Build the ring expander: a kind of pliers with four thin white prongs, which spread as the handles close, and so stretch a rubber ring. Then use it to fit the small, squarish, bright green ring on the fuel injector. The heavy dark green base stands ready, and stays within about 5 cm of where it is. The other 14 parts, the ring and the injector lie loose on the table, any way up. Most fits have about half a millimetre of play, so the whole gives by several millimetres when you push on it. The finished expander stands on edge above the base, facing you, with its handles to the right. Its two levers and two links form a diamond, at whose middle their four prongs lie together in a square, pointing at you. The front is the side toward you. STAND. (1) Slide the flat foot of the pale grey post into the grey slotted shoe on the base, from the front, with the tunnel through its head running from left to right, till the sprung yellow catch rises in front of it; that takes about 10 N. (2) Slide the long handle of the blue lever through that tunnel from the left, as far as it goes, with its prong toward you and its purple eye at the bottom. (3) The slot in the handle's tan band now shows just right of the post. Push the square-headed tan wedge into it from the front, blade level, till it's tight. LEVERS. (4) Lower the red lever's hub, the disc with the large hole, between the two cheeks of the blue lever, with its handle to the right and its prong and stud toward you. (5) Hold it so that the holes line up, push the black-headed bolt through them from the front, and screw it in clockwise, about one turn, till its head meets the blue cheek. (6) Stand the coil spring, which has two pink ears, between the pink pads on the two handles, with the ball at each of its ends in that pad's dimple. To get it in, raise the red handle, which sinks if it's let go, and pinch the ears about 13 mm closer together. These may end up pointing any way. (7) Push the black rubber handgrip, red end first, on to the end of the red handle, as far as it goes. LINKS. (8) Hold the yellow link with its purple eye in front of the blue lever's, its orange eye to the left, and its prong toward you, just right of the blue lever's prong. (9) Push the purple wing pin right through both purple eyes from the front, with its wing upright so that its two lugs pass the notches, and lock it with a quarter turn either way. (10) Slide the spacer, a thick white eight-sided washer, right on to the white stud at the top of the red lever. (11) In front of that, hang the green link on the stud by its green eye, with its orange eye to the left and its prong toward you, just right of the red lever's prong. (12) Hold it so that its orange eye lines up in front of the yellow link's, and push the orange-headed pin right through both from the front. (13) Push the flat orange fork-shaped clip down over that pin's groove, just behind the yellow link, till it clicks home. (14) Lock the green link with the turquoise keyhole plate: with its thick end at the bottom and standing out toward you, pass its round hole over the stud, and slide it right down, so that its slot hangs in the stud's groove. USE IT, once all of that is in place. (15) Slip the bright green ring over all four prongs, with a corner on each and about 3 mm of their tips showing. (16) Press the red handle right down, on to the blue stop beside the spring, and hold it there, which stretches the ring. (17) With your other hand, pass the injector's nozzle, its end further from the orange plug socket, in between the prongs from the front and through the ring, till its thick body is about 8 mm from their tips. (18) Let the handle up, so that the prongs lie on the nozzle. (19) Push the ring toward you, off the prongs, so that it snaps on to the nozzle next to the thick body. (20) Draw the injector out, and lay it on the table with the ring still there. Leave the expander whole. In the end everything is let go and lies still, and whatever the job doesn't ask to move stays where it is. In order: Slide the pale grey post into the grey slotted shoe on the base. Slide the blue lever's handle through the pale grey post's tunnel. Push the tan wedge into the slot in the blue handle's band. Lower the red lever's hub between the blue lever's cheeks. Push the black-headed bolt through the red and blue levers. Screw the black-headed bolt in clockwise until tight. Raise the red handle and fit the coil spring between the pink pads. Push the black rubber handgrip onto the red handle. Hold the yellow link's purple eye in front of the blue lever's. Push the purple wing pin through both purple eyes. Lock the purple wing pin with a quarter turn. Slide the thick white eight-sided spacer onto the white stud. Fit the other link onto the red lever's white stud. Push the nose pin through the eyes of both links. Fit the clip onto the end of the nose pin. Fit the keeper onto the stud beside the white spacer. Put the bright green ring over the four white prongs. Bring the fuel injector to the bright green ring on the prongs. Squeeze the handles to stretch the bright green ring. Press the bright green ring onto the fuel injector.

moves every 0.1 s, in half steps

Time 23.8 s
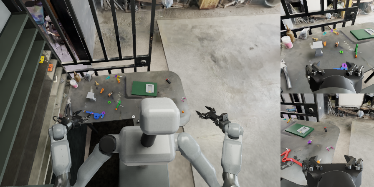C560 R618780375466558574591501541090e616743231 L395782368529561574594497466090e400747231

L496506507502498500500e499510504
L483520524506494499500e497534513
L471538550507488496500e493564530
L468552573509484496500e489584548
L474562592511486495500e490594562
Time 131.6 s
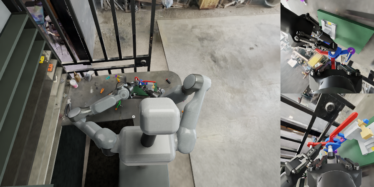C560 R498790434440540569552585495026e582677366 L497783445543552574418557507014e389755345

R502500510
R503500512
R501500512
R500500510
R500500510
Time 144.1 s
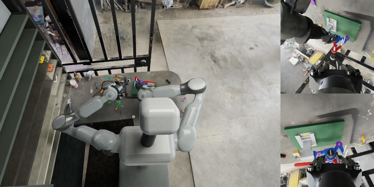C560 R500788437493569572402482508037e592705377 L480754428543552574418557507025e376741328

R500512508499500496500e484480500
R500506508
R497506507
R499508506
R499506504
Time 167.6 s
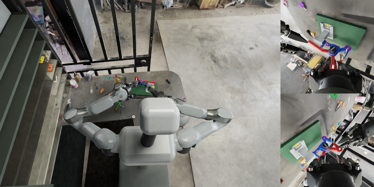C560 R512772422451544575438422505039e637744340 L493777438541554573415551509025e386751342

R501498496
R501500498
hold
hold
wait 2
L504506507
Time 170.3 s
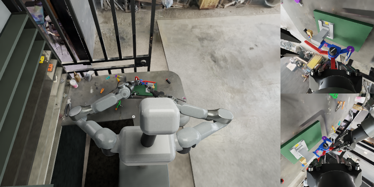C560 R512772422451544575438422506039e637745339 L497783446540554573414551509025e391755347

hold
L500500500500500500475
L502500500500500500475
L502500500500500500485
L500500500500500500487
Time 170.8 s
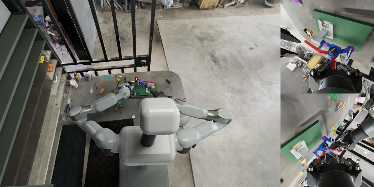C560 R512772422451544575438422506039e637745339 L497784446540554574414551509014e391755347

L500500500500500500487
L500500500498500500487
hold
hold
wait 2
L498502500501500494490
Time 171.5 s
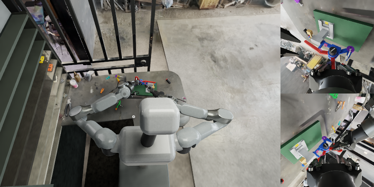C560 R512772422451544575438422506039e637745339 L497783446541554573415551509014e391755347

L498502500499500488490
L494504499498500484490
L494504499497500480490
L494506499497498480490
L492506500497498480490
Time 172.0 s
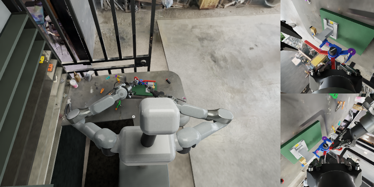C560 R512772422451544575438422506039e637745339 L497784446549548573424564508014e388757342

L494506499498500482490
L494506501498500482490
L494504501499500486490
L496504499498500492490
hold
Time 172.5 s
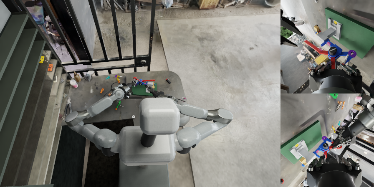C560 R512772422451544575438422506039e638745339 L496785446554543572432573508014e386758338

hold
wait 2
R507506504498502499500e501496498
R532522515493506496500e506486492
R569544531486514491500e515472484
R614560547478524487500e521460475
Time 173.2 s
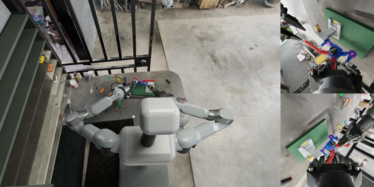C560 R521779425457553574435425516039e639741336 L496785446555543572432573508014e386758337

R652568553474534484500e525450465
R689568552470542486500e528446452
R717564540465548492500e530446435
R740556524463556498500e529452423
R743546503463562509500e527464414
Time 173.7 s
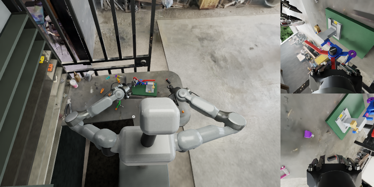C560 R569798431488578562447442562039e646730322 L496785446555543572432573507014e386758337

R733540478463564519500e523478404
R712536457464564529500e519496399
R680532444468564540500e514514400
R639532437471562552500e506530404
R599538434474556557500e500546412
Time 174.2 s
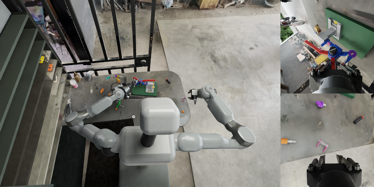C560 R611809417484591539507462592039e649731300 L496785446555543572432573507014e386758337

R561528447482548562500e495566425
R521516466489542566500e490576439
R504512481493536565500e485576454
R485508489496528561500e483572469
R481502498498522552500e483566479
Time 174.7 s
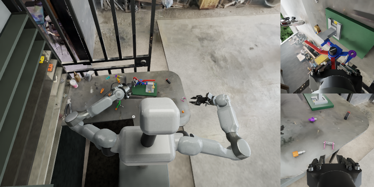C560 R612813409448575540550488586039e647747287 L496785446555543572432573507014e386758337

R479498505498516544500e484556492
R481496508500510533500e487542497
R489498507500506518500e492524500
R497500503501502506500e496510499
hold
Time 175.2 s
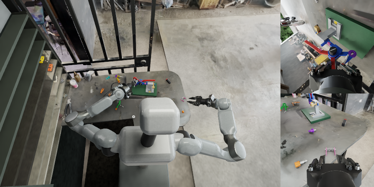C560 R608812409436563544556499583039e644755286 L496785446555543572432573507014e386758337

hold
hold
hold
R490514509500500500514
R477526518500500500514
R471530517498500500509
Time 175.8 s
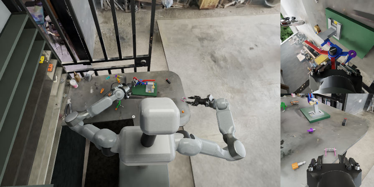C560 R605816412436563544556499583051e645755287 L496785446555543572432573507014e386758337

R472526519
R478520513
R484514510
R493504506
hold
